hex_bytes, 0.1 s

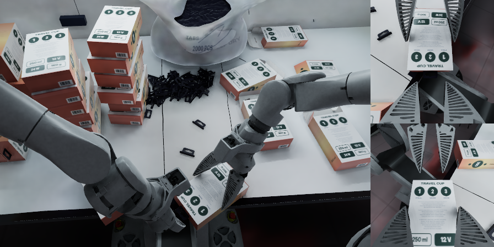R 72 745 331, -44 84 -32, -59 0 81, 117. L -32 741 251, 24 96 17, 59 -1 -81, 60. Camera 804, 0 79 61, 100 0 0

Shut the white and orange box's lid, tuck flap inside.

8008008008008008000CF7BA7FB743800800800815
